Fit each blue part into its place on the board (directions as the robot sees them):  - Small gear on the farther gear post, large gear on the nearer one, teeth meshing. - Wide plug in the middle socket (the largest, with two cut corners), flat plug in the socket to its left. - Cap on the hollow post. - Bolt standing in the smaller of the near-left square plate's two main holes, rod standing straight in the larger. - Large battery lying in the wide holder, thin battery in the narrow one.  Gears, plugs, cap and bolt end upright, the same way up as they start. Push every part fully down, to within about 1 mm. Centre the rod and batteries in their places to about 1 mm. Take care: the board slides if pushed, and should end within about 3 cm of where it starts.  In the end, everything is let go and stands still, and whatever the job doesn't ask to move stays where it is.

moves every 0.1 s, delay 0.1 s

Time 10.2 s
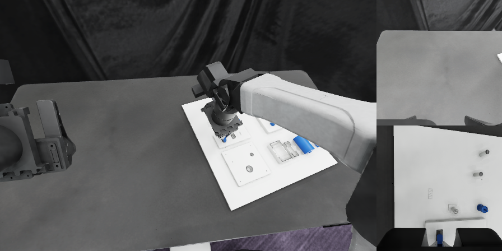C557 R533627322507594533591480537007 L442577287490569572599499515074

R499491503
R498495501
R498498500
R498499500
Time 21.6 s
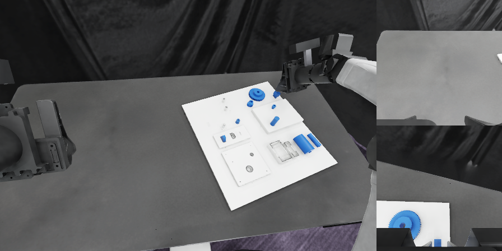C557 R591625374473570566592499538024 L442577287490569572599499515074

R498514497
R498510498
R499508498
R499508498
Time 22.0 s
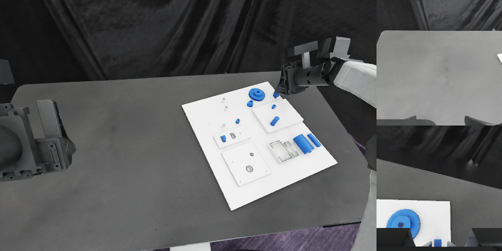C557 R591627374473570566592499538024 L442577287490569572599499515074

R498508497
R498508497
R498507497
R499504498
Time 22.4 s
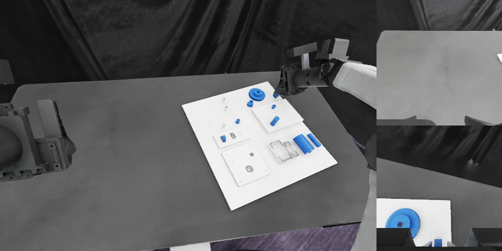C557 R591628374473571565592500538024 L442577287490569572599499515074

hold
hold
R499498501
hold
hold
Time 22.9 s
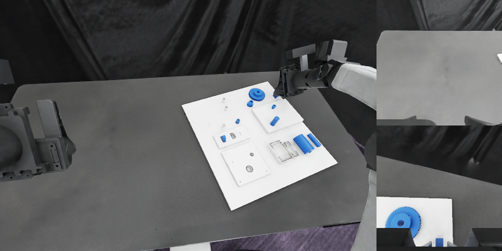C557 R590629374473571565592500539024 L442577287490569572599499515074

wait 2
R501498500
hold
R501499500
R501499500500501499476
R501498500500501499476
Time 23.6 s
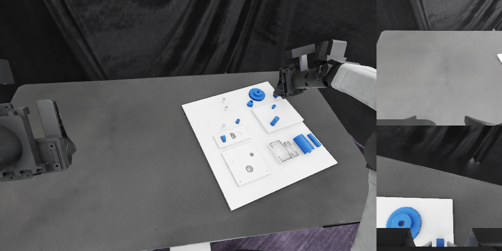C557 R590629374473571565592500539017 L442577287490569572599499515074

R501499500500501499489
R501499500500500499491
R501499500500500499491
R501499500500501499491
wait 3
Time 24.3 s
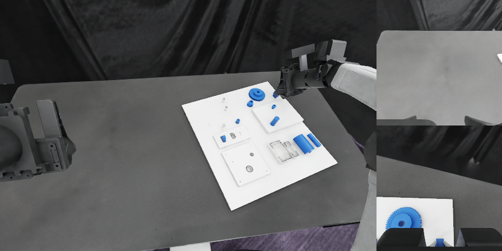C557 R590629374473571565592500539010 L442577287490569572599499515074

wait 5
R501487500
R501475500
R501466500
R500459500
R496454496
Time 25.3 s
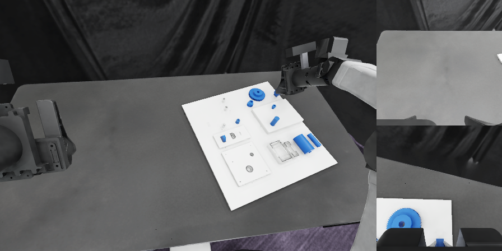C557 R590627374474572565592499538010 L442577287490569572599499515074

R491453489
R475462472499500498491
R462467460500500496491
R450476450500500495491
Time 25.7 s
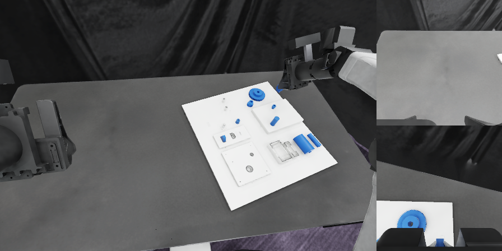C557 R587619370476573563593498538010 L442577287490569572599499515074

R446480455503501494491
R450483460506503493491
R454484462506504493491
R457483463507505493491
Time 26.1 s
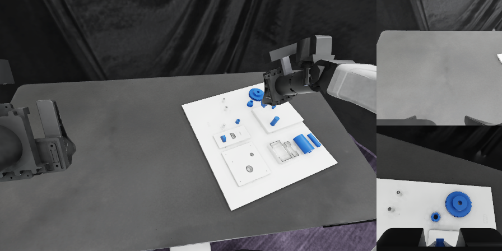C557 R569618353478578559591495541010 L442577287490569572599499515074

R456482464507506493491
R456483462507506493491
R456485461506506494491
R466495469505507495491
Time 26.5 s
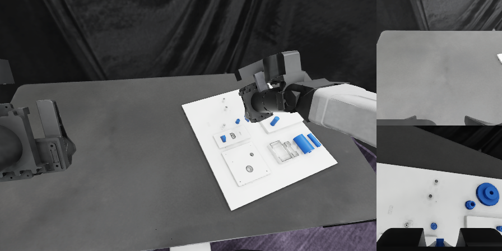C557 R552618337485579560590486542010 L442577287490569572599499515074

R477505478505507497491
R492513491504507498491
R501515499504506500491
R503508507505505501491
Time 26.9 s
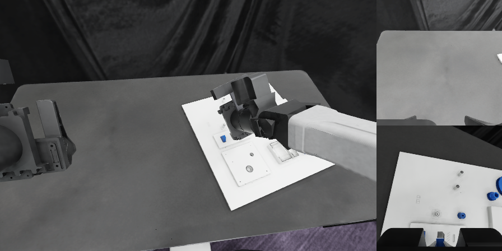C557 R540622325491579561589479541010 L442577287490569572599499515074

R501505510504503502491
R500503509503502502491
R501503507502502502491
R501504504
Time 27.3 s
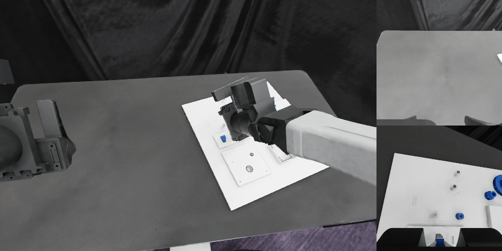C557 R540623327492577564590478537010 L442577287490569572599499515074

R502505503
R502505503
R502505503
R501504502
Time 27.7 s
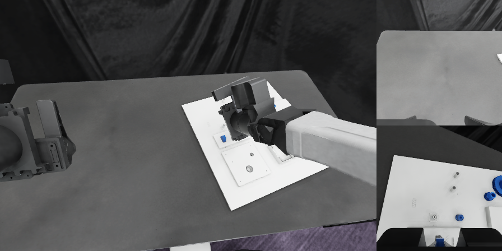C557 R540623327492576565590478537010 L442577287490569572599499515074

R502503501
R501501501
hold
hold
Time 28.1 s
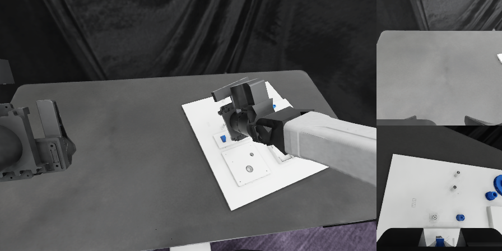C557 R540624327493576564591478536010 L442577287490569572599499515074

hold
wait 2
R501504500499500499491
R503509499498500498491
R502509499498500498491
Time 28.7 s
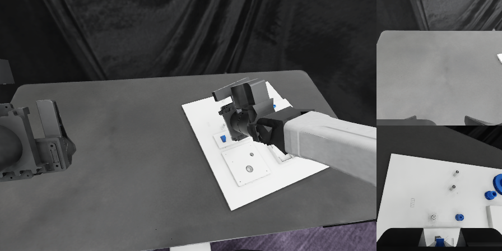C557 R541624327493577564591478536010 L442577287490569572599499515074

R502507500
R501503500
R501502500
hold
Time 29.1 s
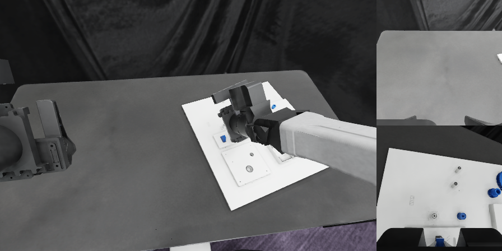C557 R541627327494578563591478536010 L442577287490569572599499515074

R501502499
R502502499
R502502499
R502502498
R502502499
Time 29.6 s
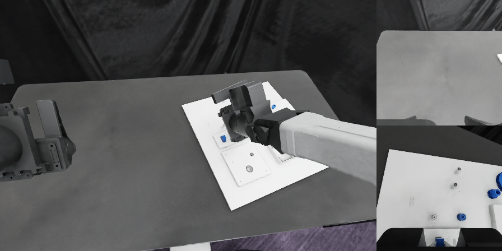C557 R541627327494577563591478536010 L442577287490569572599499515074

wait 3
R499501501499499500491
R496501502499499501491
R496501502
R496501501
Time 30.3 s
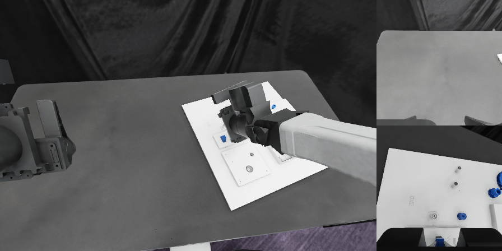C557 R541627327494578563591478536010 L442577287490569572599499515074

R498499501500499500491
R500497502500500500491
R500498501
R500499500499500499491
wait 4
R501502499500500504491
R501505499501500509491
R501506499502499514491
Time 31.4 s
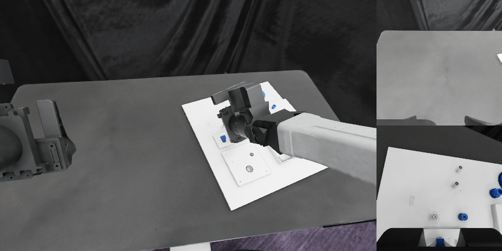C557 R541628327493578563591478536010 L442577287490569572599499515074

R502507498503499517491
R501505498503499519491
R501504498502499519491
R501504498501499513491
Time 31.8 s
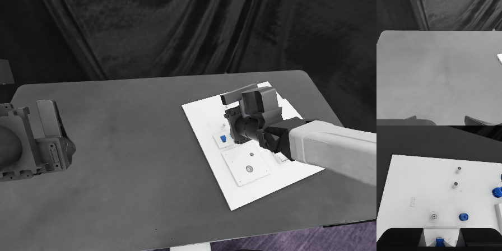C557 R541628327484574565593489536010 L442577287490569572599499515074

R500503498501500508491
R500502498501500504491
R500502498501500503491
R500502498500500503491
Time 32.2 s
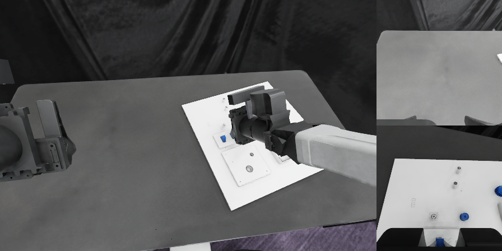C557 R541629327477572565593497536010 L442577287490569572599499515074

R500501498500500503491
R500501498500500503491
R499501498
R499501498
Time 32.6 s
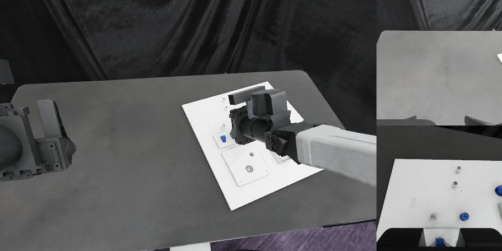C557 R541629327476572565593498536010 L442577287490569572599499515074

R499501498
R500501498
R500501498
R499501498
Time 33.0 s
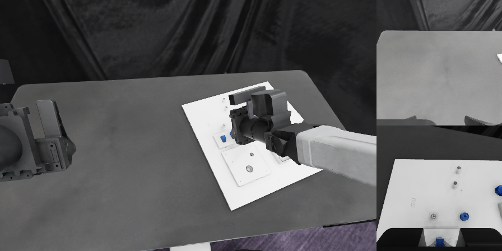C557 R541629327476572565593498536010 L442577287490569572599499515074

R499501498
R499501498
R499501498500500501517
R499501498500500501517
R499501498500500501516
R498499499
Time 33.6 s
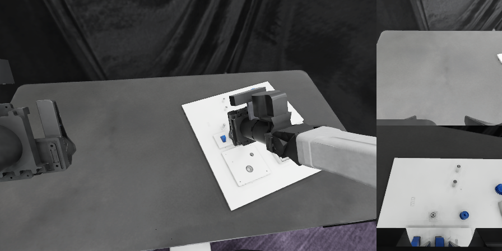C557 R542630327476572565593499536028 L442577287490569572599499515074

R497497501
R498497501
R498497501
R498497500
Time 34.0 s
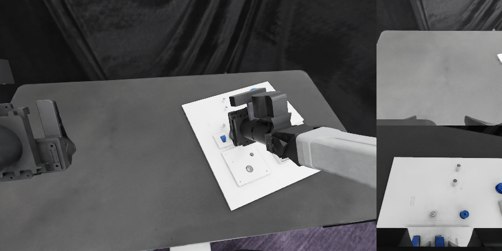C557 R542630327476572565593499536026 L442577287490569572599499515074

R499486500
R499475500
R499467500
R499460501
R502460510495501499500
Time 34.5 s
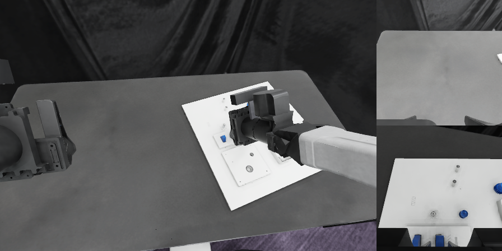C557 R542627327476572565593499536026 L442577287490569572599499515074

R506466515488503496500
R513480522478506493500
R519501521468508490500
R523525510462508488500
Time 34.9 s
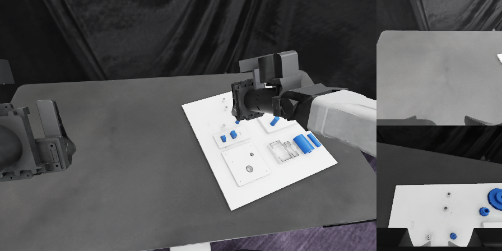C557 R541613337477571566594499533026 L442577287490569572599499515074

R524536497460508487500
R519537480468505490500
R515531473477503492500
R512521471485502494500
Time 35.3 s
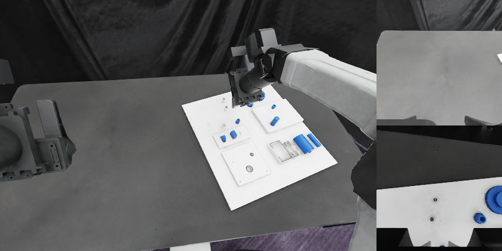C557 R545620348487588546597501526026 L442577287490569572599499515074

R509515481491501496500
R508513486493501496500
R507510488494501496500
R506506491495501497500
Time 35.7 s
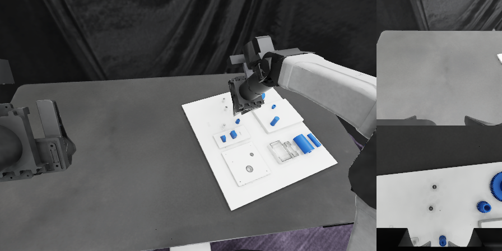C557 R546624343489592538597501525026 L442577287490569572599499515074

R506506491495501497500
R506506491495501497500
R506506491495501497500
R506506492496501497500
R505505494496500497500
R503504496498500498500
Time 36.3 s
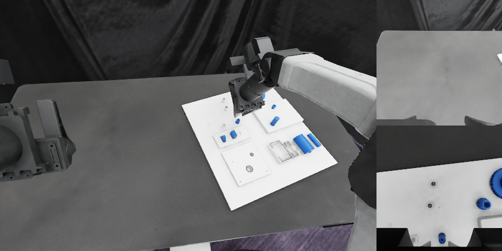C557 R547625342490593536597500525026 L442577287490569572599499515074

R502502498
hold
R500498501
R500498501
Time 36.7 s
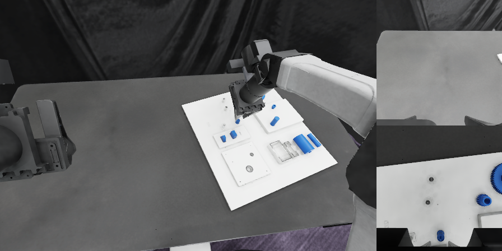C557 R548626340492594534597499524026 L442577287490569572599499515074

R500498501
R500498501
R499498501
R499498501
R499497502
R499497502
R499497503
R499497502
R500502503
R500508503
R500513504
R500515505
R500513507
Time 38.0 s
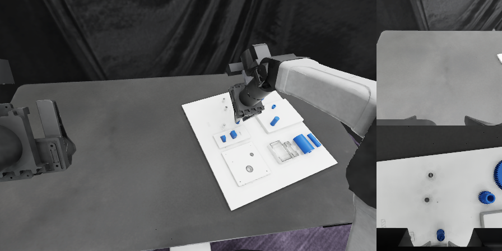C557 R548629339492594533597499524026 L442577287490569572599499515074

R500512508
R499508508
R499506507
R499505506
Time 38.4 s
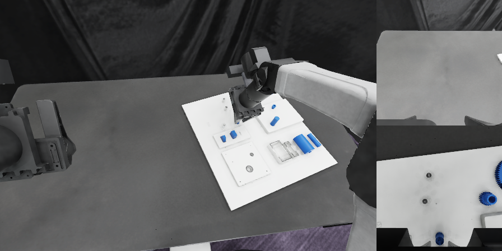C557 R549630340492594534597499524026 L442577287490569572599499515074

R499506505
R499506504
R499506505
R499506504
R499506503
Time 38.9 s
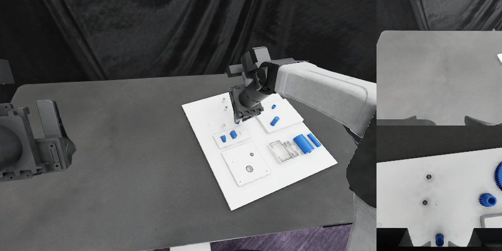C557 R549630340492593535597499524026 L442577287490569572599499515074

R500506502
R500505501
R500504500
hold
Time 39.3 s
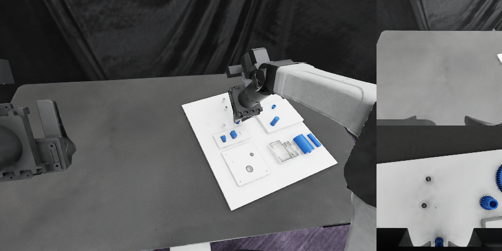C557 R549632341492593535597499524026 L442577287490569572599499515074

hold
R499498500
R499498500
R499498500
R499498500
R499498500
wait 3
R499498500500501500474
R499498500500501500474
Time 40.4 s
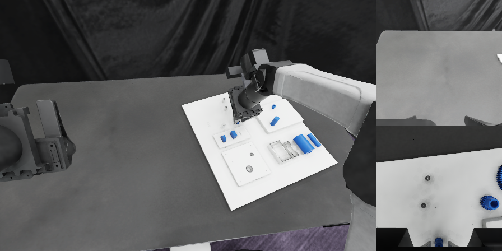C557 R549632341492593535597499524020 L442577287490569572599499515074

R499498500500501500487
R500498500500500500489
R500498500500500500489
R500498500500500500490
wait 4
R500487500
R500476500
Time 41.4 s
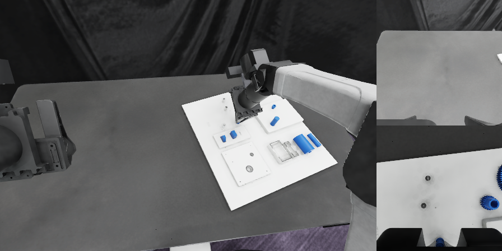C557 R549632341492593535597499524011 L442577287490569572599499515074

R500469500
R500468497
R500467492
R499465489
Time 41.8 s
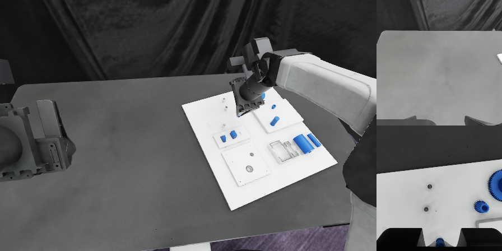C557 R548625344491593537597499524011 L442577287490569572599499515074

R484470482503496501490
R469475475509492503490
R463490472511490504490
R456500481514489505490
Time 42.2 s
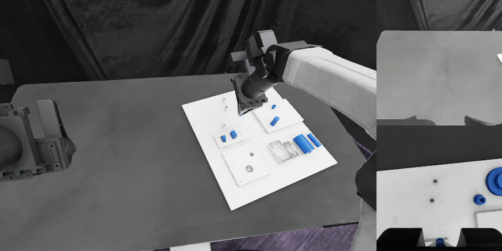C557 R547619340491593537597499526011 L442577287490569572599499515074

R468508498513493505490
R482512507511497504490
R491507511509500504490
R494503510507500503490
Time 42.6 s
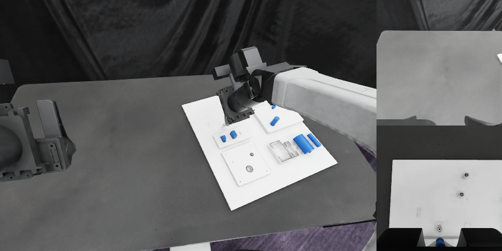C557 R536624333485590541593499536011 L442577287490569572599499515074

R496500507506500503490
R497500504504500502490
R498500501503500501490
R498499501
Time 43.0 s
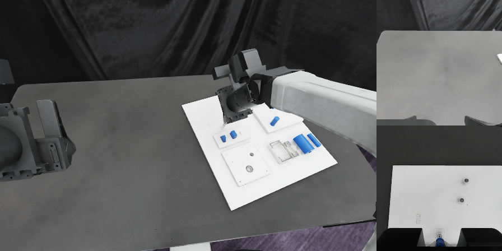C557 R536624335484588545593499536011 L442577287490569572599499515074

R498499501
hold
hold
R499497500
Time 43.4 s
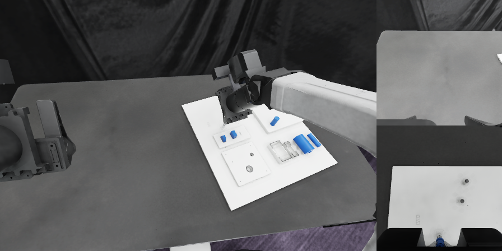C557 R536625335483588545593499536011 L442577287490569572599499515074

R499495501
R500495501
R500495501
R500497500
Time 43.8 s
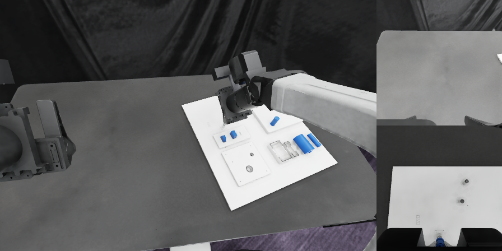C557 R535625335483587546593499536011 L442577287490569572599499515074

hold
R501502499
R501502499
R501506498498501500490
R501511497497500499490
R501512497496500499490
